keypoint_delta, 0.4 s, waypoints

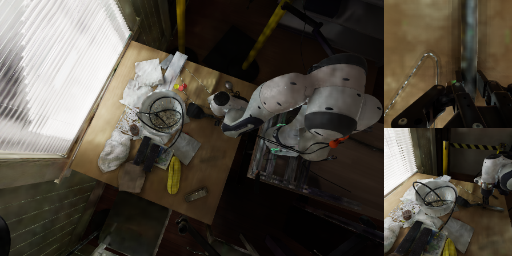R 181 1074 240, 13 99 -3, -28 1 -96, 21. Camera 1101, 1 99 16, 100 -1 0

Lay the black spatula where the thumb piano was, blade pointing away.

R499501499496500483505500516
